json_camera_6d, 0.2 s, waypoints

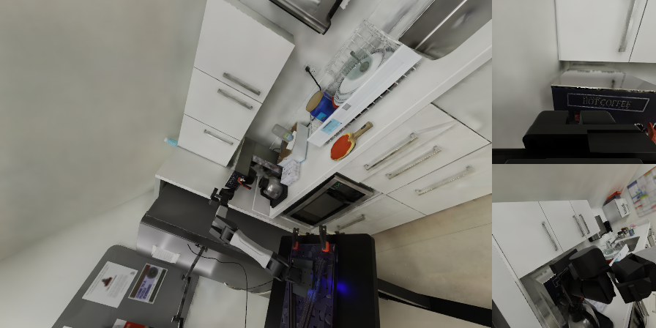R -91 192 1305, 16 -61 77, 41 -67 -62, 0. Camera 596, -89 -41 -17
{"arm": {"position": [-0.091, 0.192, 1.305], "rotation": [-0.896, -0.418, -0.148, 0.414, -0.671, -0.615], "gripper": 0.000}}

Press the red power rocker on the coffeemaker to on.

{"arm": {"position": [-0.094, 0.184, 1.304], "rotation": [-0.896, -0.415, -0.158, 0.417, -0.668, -0.616], "gripper": 0.000}}
